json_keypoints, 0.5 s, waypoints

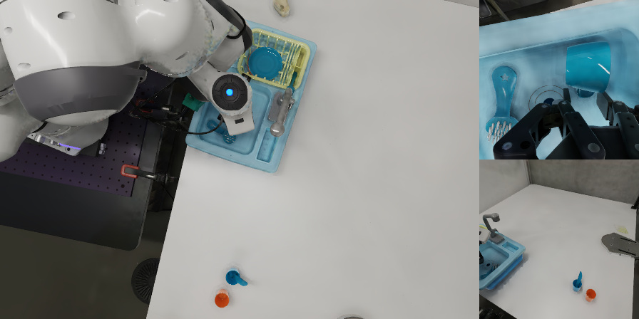R 376 154 71, -3 20 -98, 32 93 18, 40. Camera 434 -72 1053, -1 6 -100, 98 20 0
{"arm": {"points": [379.3, 130.4, 188.2, 366.2, 126.3, 65.3, 385.1, 182.0, 76.0]}}

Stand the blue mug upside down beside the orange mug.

{"arm": {"points": [383.1, 135.0, 177.7, 370.9, 134.4, 55.1, 388.7, 186.0, 65.7]}}
